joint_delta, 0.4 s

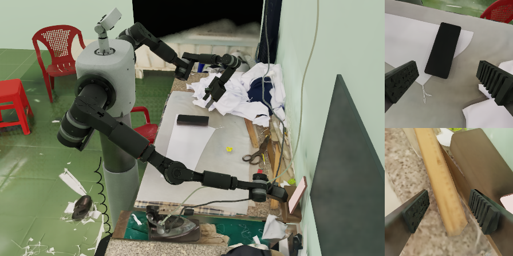R joints -32 79 48 -25 73 57 -72, 774 -227 24, 33 47 -82, 89 -45 10, 55. L joints -127 -62 131 -93 -76 122 114, 418 405 130, -54 -14 -83, -25 97 0, 80. Camera 541 -1560 1297, -9 82 -56, 99 10 0

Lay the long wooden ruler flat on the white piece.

R503514510529499492482499
